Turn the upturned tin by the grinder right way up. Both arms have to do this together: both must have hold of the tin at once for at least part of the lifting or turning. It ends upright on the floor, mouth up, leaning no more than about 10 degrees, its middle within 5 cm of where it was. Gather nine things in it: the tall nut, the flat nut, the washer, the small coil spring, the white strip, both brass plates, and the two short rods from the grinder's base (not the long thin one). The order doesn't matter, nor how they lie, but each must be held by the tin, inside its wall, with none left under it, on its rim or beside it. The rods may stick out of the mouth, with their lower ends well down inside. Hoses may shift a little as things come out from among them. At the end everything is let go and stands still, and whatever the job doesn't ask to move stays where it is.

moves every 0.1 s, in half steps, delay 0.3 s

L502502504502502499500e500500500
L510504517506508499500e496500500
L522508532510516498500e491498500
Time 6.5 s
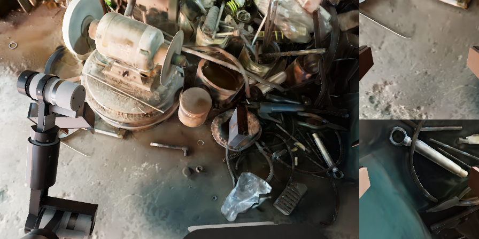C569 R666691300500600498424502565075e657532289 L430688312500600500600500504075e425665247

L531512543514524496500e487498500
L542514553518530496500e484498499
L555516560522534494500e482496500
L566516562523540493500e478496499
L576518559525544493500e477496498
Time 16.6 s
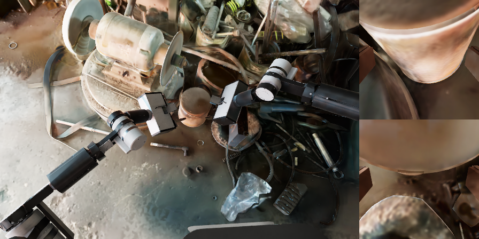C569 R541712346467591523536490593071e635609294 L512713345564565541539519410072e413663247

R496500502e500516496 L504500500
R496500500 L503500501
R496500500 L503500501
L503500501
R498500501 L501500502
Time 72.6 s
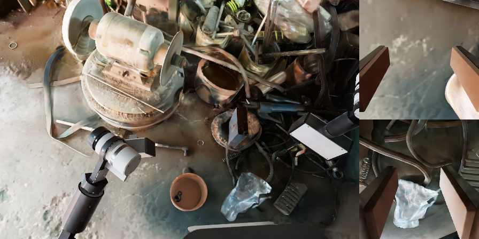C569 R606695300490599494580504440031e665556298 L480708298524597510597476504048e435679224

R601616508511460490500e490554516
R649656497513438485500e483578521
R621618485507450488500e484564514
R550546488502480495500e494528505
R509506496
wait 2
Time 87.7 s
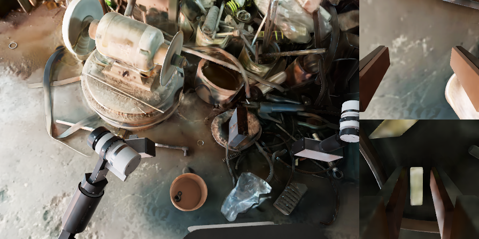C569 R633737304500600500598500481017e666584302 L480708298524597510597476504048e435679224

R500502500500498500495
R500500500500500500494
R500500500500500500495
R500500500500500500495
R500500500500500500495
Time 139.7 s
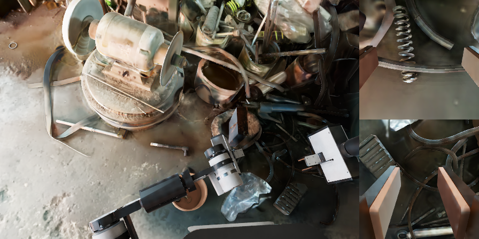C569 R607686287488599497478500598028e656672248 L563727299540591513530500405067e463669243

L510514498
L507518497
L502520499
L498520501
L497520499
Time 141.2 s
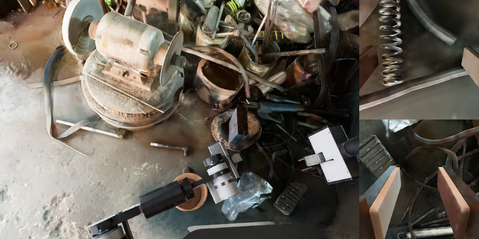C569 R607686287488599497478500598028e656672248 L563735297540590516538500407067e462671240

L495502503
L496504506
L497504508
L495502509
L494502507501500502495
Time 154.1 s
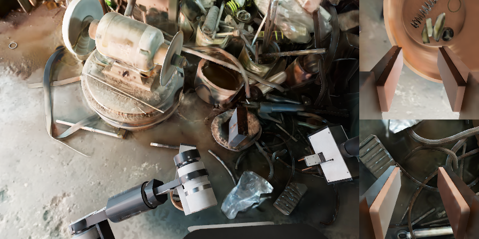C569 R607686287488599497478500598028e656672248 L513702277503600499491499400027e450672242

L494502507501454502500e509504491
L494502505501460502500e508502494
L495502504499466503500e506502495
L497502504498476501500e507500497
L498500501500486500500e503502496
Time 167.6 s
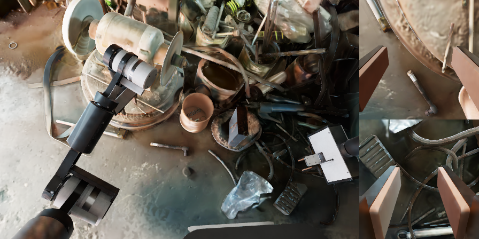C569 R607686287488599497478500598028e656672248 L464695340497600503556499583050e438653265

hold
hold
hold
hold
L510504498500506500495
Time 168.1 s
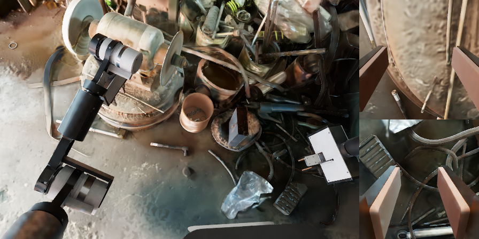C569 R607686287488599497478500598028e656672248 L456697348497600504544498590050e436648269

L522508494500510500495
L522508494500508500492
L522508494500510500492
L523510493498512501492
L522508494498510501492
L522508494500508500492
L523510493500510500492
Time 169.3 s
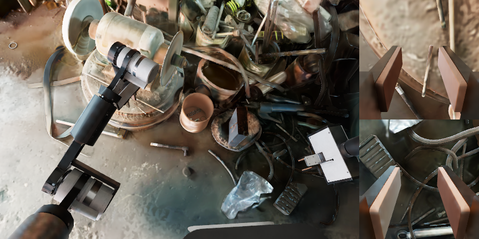C569 R607686287488599497478500598028e656672248 L468701346497600504560499580026e440650268

L517512494500508500493
L515512495
L508514498500502500500
L502518499
L501518497
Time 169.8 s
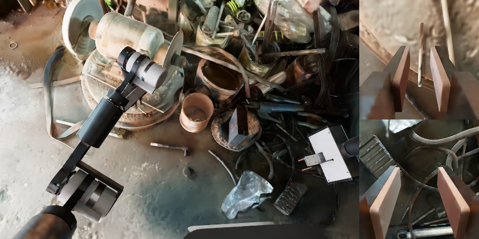C569 R607686287488599497478500598028e656672248 L473704344497600504566499575015e442651267

L501510497
L500504500
L500504500
L500506500
L500506500
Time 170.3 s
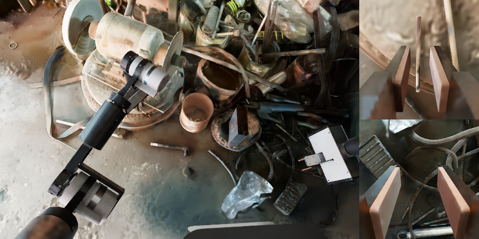C569 R607686287488599497478500598028e656672248 L473707344497600504566499575015e442652267

L499504498500502500495e490498502
L499502498500502500495e490498502
L498500501500500500495
L500500500500500500495
L499500498500500500495
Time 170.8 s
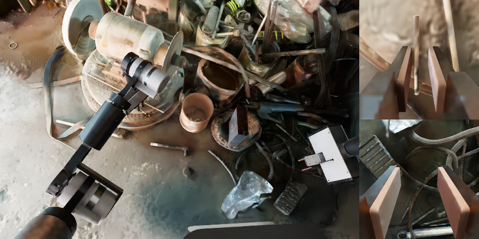C569 R607686287488599497478500598028e656672248 L474708344497600504567499575012e441651267

L500500500500500500495
hold
hold
hold
L500500500500500500506
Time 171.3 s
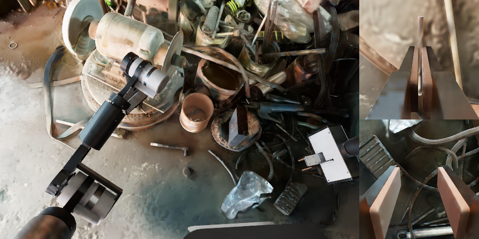C569 R607686287488599497478500598028e656672248 L473708344497600504566499575003e441651267

L500494500
L500486500
L499482498
L497482495
L496482491
L496484491
L497492495
hold
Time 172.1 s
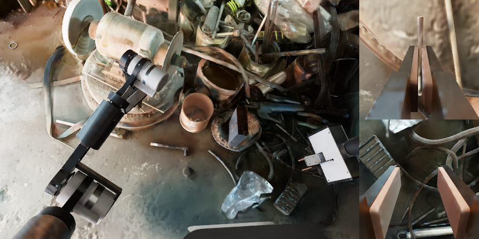C569 R607686287488599497478500598028e656672248 L473704343497600504567499575003e440651267

hold
hold
L504494494500504500500e499502498
L513478472504514503500e496514486
L525462444506526504500e491526476
L528456423506532504500e487532468
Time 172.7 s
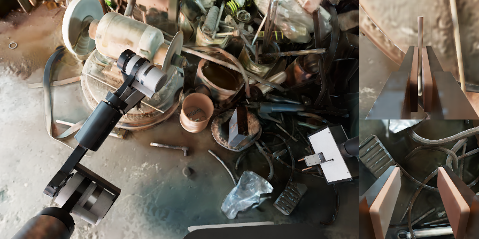C569 R607686287488599497478500598028e656672248 L473703342497600504567499574003e439652266

L525456416505532502500e489532468
L518464425505528502500e491526471
L510478451503518501500e494516483
L504494480500508500500e499506494
hold
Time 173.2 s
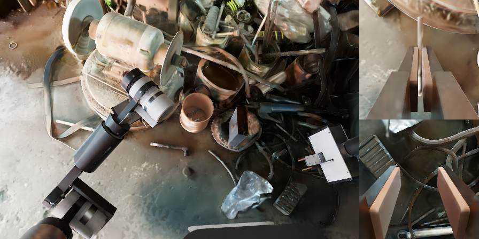C569 R607686287488599497478500598028e656672248 L479691322496599511585498553003e437659259

hold
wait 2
L514502507500506500500e507496506
L549508525502520499500e520486519
L591516543504538498500e536472534
L620522554504552498500e550458545
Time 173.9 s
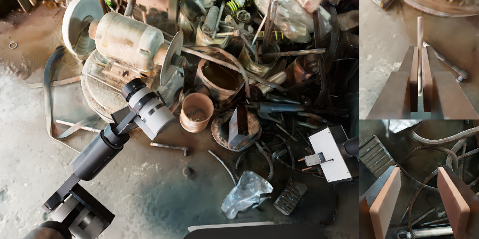C569 R607686287488599497478500598028e656672248 L480690320496599511587498549003e438660258

L634522559504560500500e559448550
L632520555508562503500e563442550
L618518553509558505500e559440545
L595514548509548505500e555444536
L569508538509536505500e541458525
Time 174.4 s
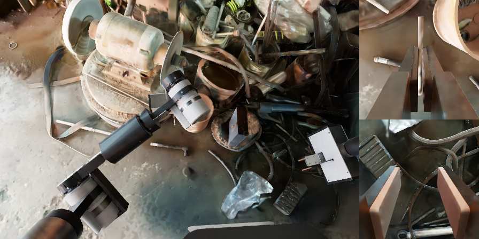C569 R607686287488599497478500598028e656672248 L509696333503599515600496505003e448650268

L539504522506522504500e524474513
L512500507503506501500e507492506
hold
hold
hold
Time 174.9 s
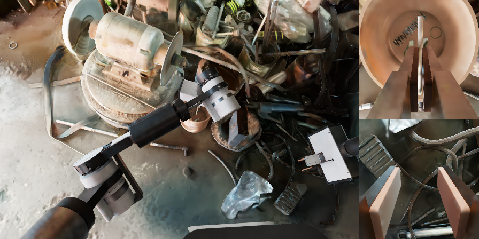C569 R607686287488599497478500598028e656672248 L529699343506598520596500471003e460639275

hold
L502512504e504500500
L509542514e514500498
L512574521e528500494
L509594520e533502491
L503596516e535502490
L498582510e529500491
L497552504e520500495
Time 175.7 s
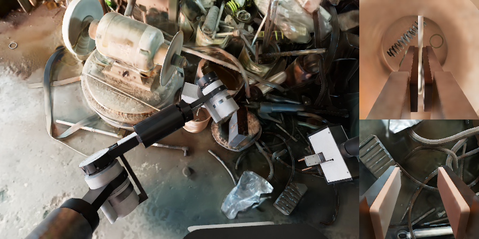C569 R607686287488599497478500598028e656672248 L531711347506598521596500471003e463639274

L498518501e507500497
hold
hold
hold
hold
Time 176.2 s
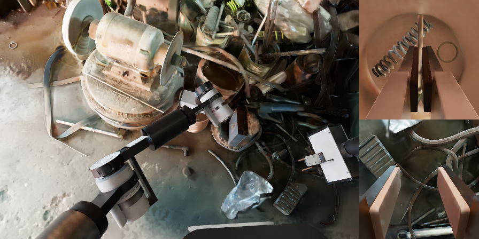C569 R607686287488599497478500598028e656672248 L530726349506598520596500471003e469639273

L500500500500502500528
L500500500500502500528
L500500500500500500510
hold
hold
hold
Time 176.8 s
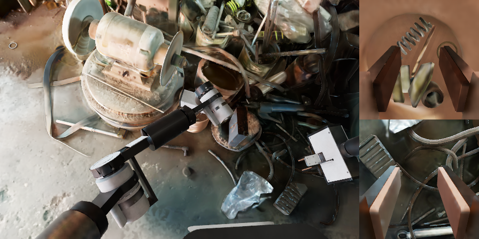C569 R607686287488599497478500598028e656672248 L531726349506598520595500470030e469639273

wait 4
L501486497e494500501
L503450492e480500505
L500412487499498498500e468498511
L493396481e461498512
L488404479e465498510
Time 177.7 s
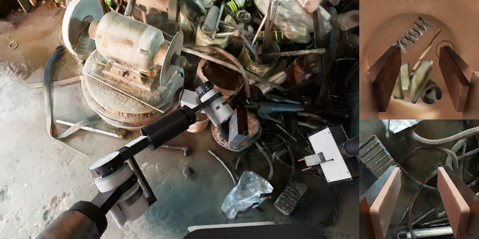C569 R607686287488599497478500598028e656672248 L531721348506598520595500470030e467639273

L491438485e477498507
L497476495e493498503
hold
hold
hold
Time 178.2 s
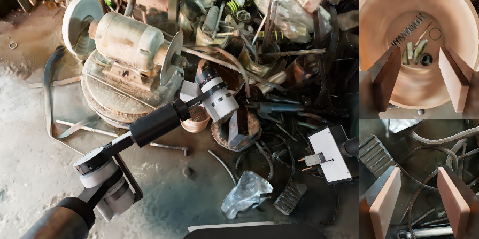C569 R607686287488599497478500598028e656672248 L529701343506598520596500471030e459639275

hold
L492500497500496500500e496506497
L468496484496484497500e481522487
L435490471491468495500e464544475
L404486461490452493500e453558460
L377482454490442493500e441566450
L355482449491438495500e438566443
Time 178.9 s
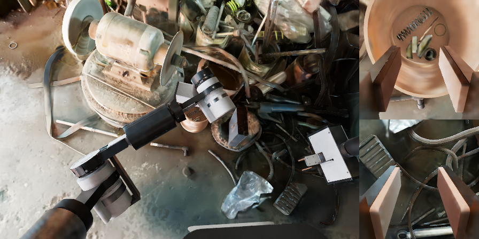C569 R607686287488599497478500598028e656672248 L521699340505598518599497484030e455644271

L347480446495436498500e441562439
L356482444496440500500e449552442
L384488451498452501500e460538452
L430494469498472501500e476522472
L477500489498490501500e491508491
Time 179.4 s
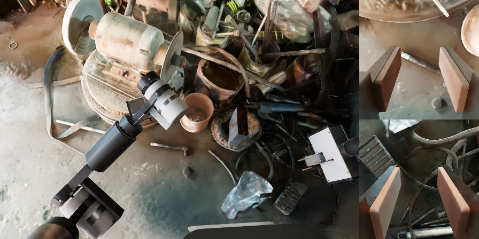C569 R607686287488599497478500598028e656672248 L482693326499599512590495543030e441659259

hold
hold
hold
hold
L493502510500498500500e495496504
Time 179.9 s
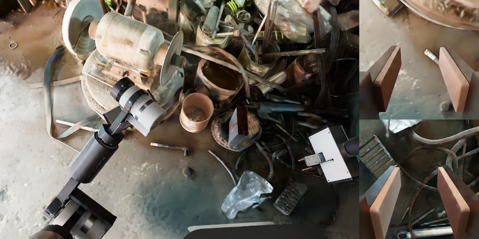C569 R607686287488599497478500598028e656672248 L474692322497599512584496554030e436662255

L476508533498488501500e486484518
L455514563496478502500e479468534
L433516584496468502500e473454546
L416512595496460500500e467444553
L406508592495458498500e466436554
L405502584496456497500e467436548
L411498570498460496500e470442540
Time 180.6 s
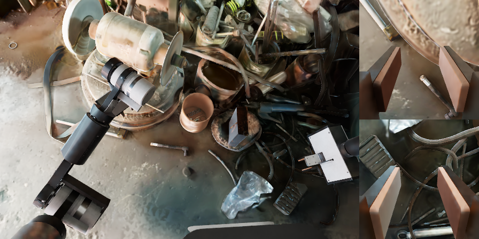C569 R607686287488599497478500598028e656672248 L462696337495600508571498570030e432655262

L431496550500470496500e476454529
L458496528500482496500e485472516
L485498509499492498500e496488506
hold
hold
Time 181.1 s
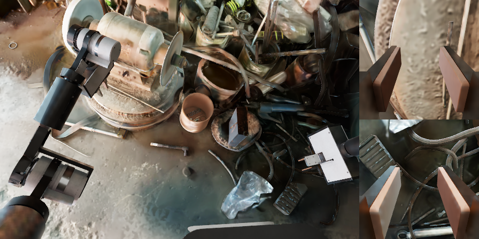C569 R607686287488599497478500598028e656672248 L440697356497600504542498591030e424641273

hold
hold
L499506503500502500528
L499510503500502500528
L500510500500502500508
L500510500
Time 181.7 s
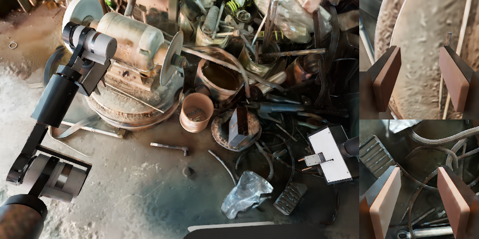C569 R607686287488599497478500598028e656672248 L439697357497600504541498591040e424640273

L498510501
L499510503
L501508502
L500506500
L500506500500502500500
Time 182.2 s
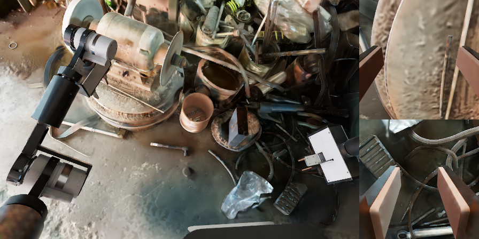C569 R607686287488599497478500598028e656672248 L439700357497600504542498591058e424640273

L500508500
L498508501
L498506501
L500504500
hold
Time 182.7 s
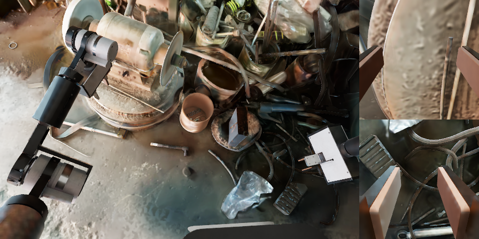C569 R607686287488599497478500598028e656672248 L439702357497600504542498591058e424640273

L501504502500502500500
L501506502
L500504500
L500504500
L500506500
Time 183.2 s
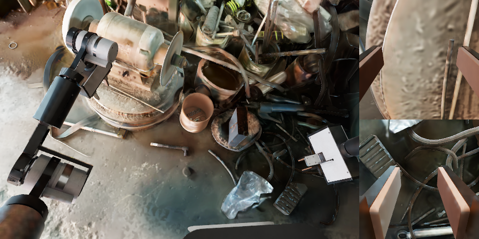C569 R607686287488599497478500598028e656672248 L439703358497600504543498590058e424640273

L500506500
L500506500500502500500
L500504500
hold
hold
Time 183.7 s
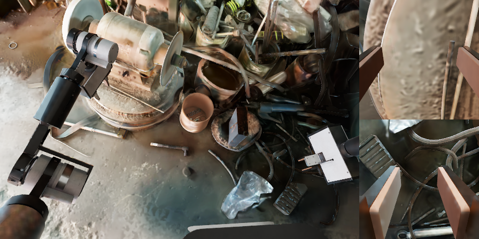C569 R607686287488599497478500598028e656672248 L439704358497600504543498590058e424640273

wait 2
L500504500
L500506500
L500506500
L500506500
L500506500
L500506500
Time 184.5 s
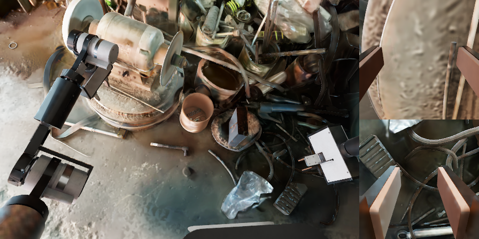C569 R607686287488599497478500598028e656672248 L439705358497600504544498590058e424640273

L500506500
L500506500
L500504500500500500495
L500500500500500500495
L502500499500500500492
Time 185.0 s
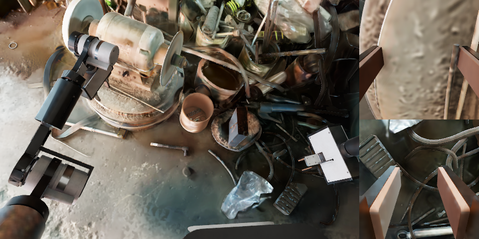C569 R607686287488599497478500598028e656672248 L439707358497600504544498590058e424641273

L503500501500500500492
L501500502500500500492
L500500500500500500492
L500500500500500500492
L500500500500500500492
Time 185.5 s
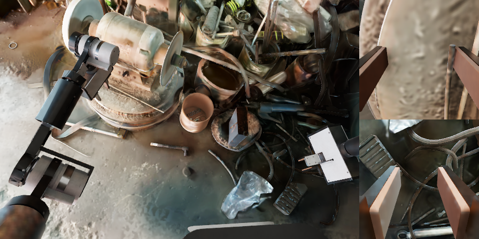C569 R607686287488599497478500598028e656672248 L439707358497600504544498590048e425641273

L500500500500500500492
L500500500500500500492
L500500500500500500492
L500500500500500500492
L500500500500500500492
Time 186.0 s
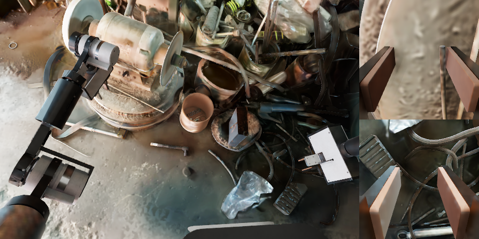C569 R607686287488599497478500598028e656672248 L439707358497600504544498590038e425641273

L500500500500500500492
L500500500500500500492
L500500500500500500492
L500500500500500500492
L500500500500500500492
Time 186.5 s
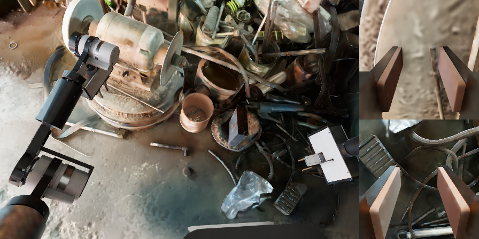C569 R607686287488599497478500598028e656672248 L439707358497600504544498590026e425641273

L500500500500500500492
L500500500500500500493
L500500500500500500494
L500500500500500500495
L500500500500500500495
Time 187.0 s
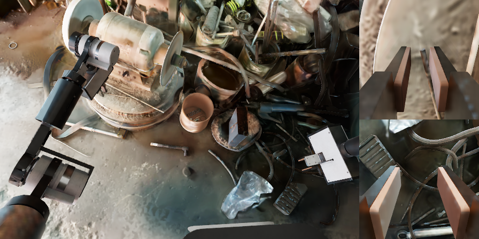C569 R607686287488599497478500598028e656672248 L439707358497600504544498590013e425641273

L500500500500500500495
hold
hold
hold
L500492500500500500506
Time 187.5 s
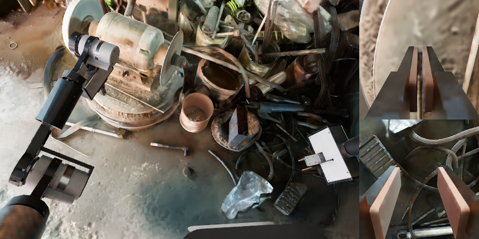C569 R607686287488599497478500598028e656672248 L439707358497600504544498590003e425641273

L500486500
L499484498
L497482495
L496482491
L496484491
L496492495
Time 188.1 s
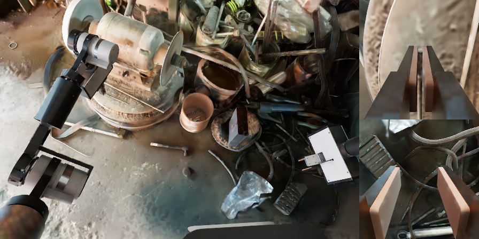C569 R607686287488599497478500598028e656672248 L439704357497600504544498590004e424640273

hold
hold
hold
hold
L507498497e502502499
